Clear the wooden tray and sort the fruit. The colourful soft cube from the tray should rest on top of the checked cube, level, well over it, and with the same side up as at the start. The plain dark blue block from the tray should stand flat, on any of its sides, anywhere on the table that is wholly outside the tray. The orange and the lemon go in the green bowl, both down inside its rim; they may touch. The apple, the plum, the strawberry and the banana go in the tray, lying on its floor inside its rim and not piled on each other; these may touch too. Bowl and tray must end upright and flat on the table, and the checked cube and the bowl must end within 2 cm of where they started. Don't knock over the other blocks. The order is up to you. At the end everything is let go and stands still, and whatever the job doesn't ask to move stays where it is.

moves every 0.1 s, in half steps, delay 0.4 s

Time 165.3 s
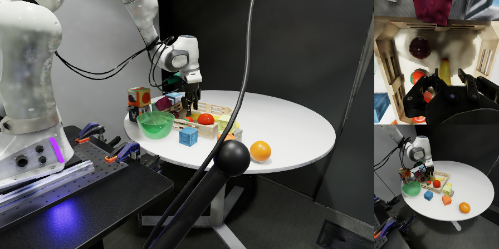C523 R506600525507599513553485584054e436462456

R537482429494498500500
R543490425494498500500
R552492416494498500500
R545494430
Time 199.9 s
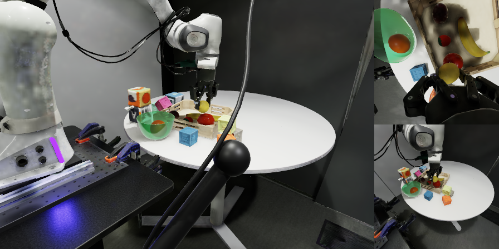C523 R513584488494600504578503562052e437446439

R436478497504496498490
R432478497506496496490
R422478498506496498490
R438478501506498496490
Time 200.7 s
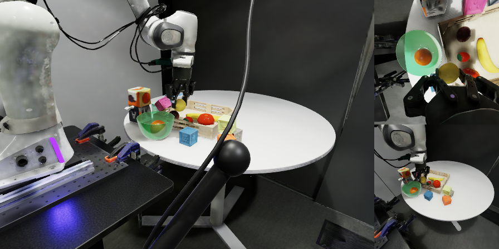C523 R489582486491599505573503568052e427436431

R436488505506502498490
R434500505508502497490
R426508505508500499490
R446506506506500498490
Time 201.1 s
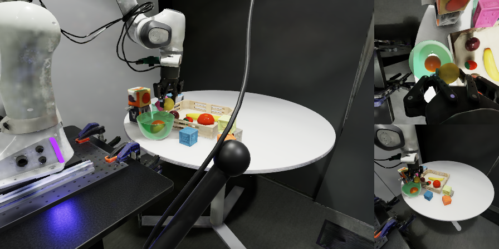C523 R477581485490599506570503571052e422433427

R465526509506500498490
R483542511506502496490
R493552511504504496490
R501552512
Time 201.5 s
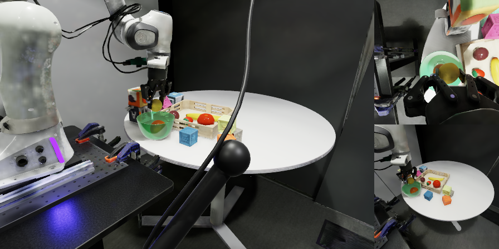C523 R465582485488599507569503572052e419431425

R511552513
R517546517
R523542518
R526532522
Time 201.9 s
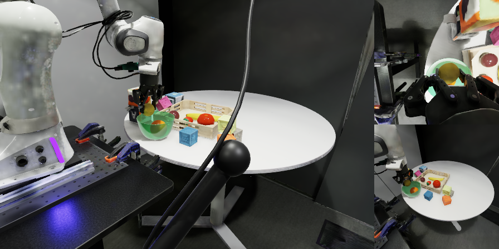C523 R458587484488599509569502573052e418432427

R528528524
R530524526
R528524526
R528526524
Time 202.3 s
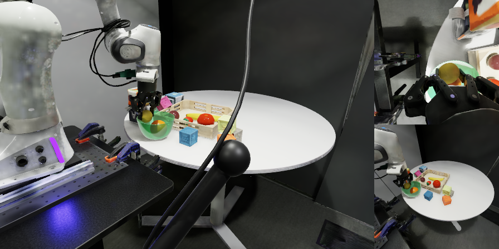C523 R457593483489599508569502573052e420434432

R528526524
R526524524
R526518524
R526514524
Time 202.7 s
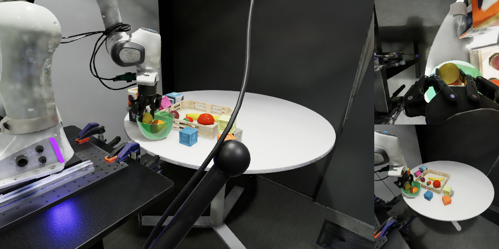C523 R457596483489599508569502573052e421436434

R526510524
R526506524
R526506524
R524506524
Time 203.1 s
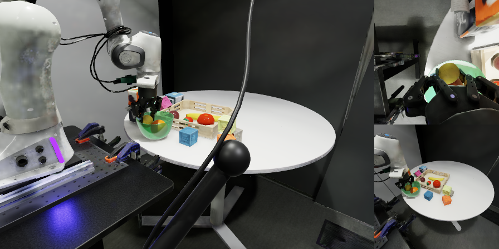C523 R457598483489599508569502573052e423437436

R522506520
R515506513
R509506507
R502502502
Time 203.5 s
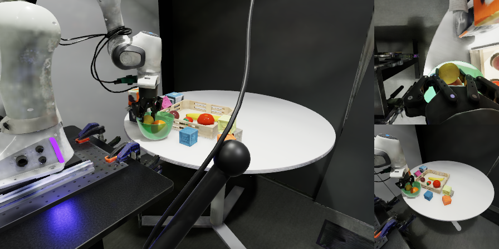C523 R458598484489599508569501572052e423438436

hold
hold
R498496498
R498496498
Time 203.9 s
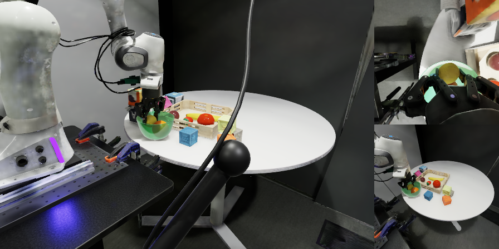C523 R460599486490599509570500572052e424439438

R498496498
R498496498
R498496498
R498496498
R498496498
R498496498
R498496498
R498496498
R498496498
R498498496
R498498496
hold
R500500500500500500514
R500500500500500500511
R500500500500500500511
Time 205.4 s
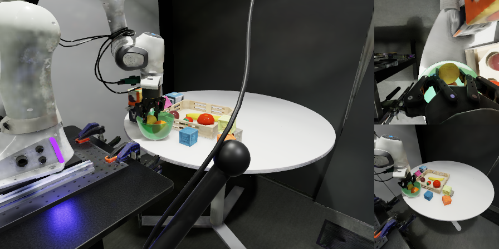C523 R460599486490599509570500572052e425439438

R500498500
hold
hold
R500476500
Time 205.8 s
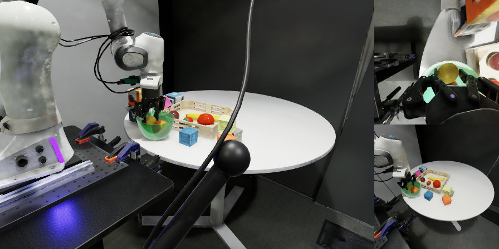C523 R460599486490599509570500572061e424439438

R500454500
R500416500
R496386498
R492362497
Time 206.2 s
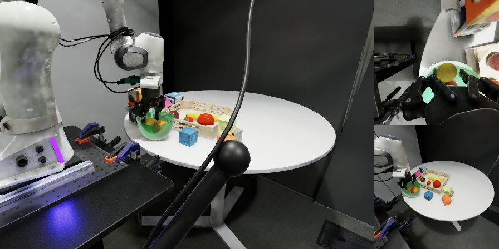C523 R460599486490599510570500572063e424438437

R487350493
R487364489
R489384485
R491428485
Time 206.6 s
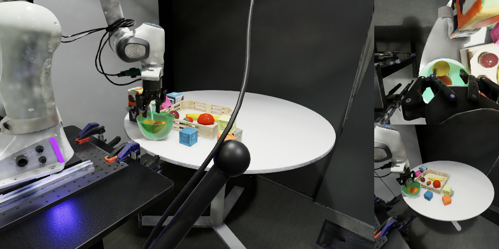C523 R462589487491599510569499573063e420434430

R493464486
R495490488
R499502490494502500500
R501504492494502500500
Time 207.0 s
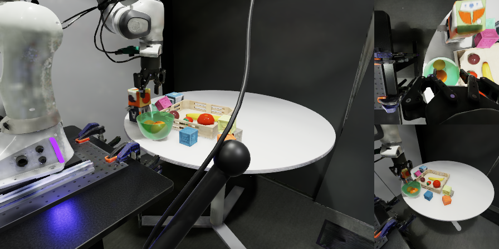C523 R461570487490599511568499573063e412427415

R504502494494502500500
R504502496
hold
R504500504
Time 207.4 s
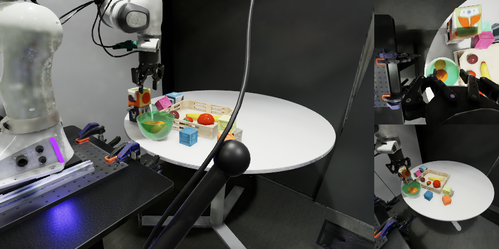C523 R460566486490599512569498573063e410425410

R504500506
R504500506
R504500504
R502502504
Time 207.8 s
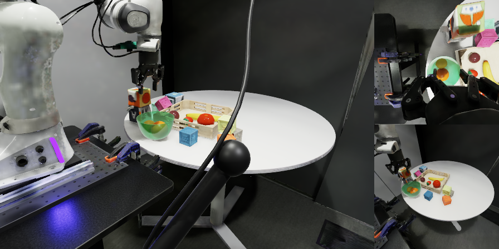C523 R460567485490599510569500572063e411425410

R502504502
R502504502
hold
hold
